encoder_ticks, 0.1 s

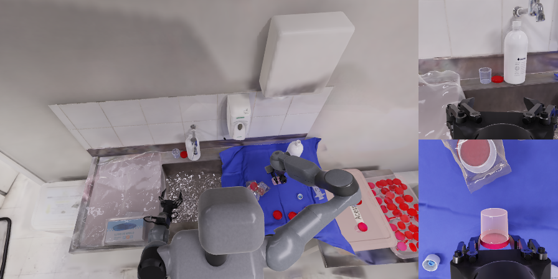R joints 55 32 -119 95 8 -22 -57, 456 -445 376, 6 -27 -96, 97 23 0, 52. L joints 99 -74 -34 -130 -11 18 3, 407 210 453, 94 -16 -29, -17 -99 0, 89. Camera -118 7 1710, 56 -2 -83, -7 -100 -2
2669,2412,695,3131,2143,1800,1396,52,3176,1211,1661,574,1920,2252,2076,89

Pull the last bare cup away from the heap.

2664,2414,697,3128,2144,1799,1400,49,3176,1211,1661,574,1920,2252,2076,89
